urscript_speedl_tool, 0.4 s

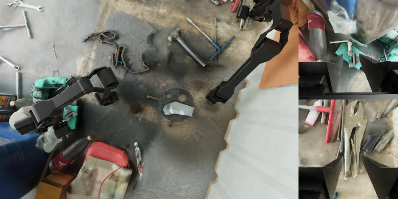R 570 822 529, 6 93 36, 99 0 -16, 49. L -479 693 -75, -39 90 -21, -49 -1 87, 40. Camera 861, -3 100 4, 100 3 0

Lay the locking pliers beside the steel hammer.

speedl(in_tool([-0.008, -0.001, 0.013, -0.01, 0.02, 0.02]), a=5) # right
rq_move(108) # right
speedl(in_tool([0.000, 0.000, 0.000, 0.00, 0.00, 0.00]), a=5) # left
rq_move(136) # left
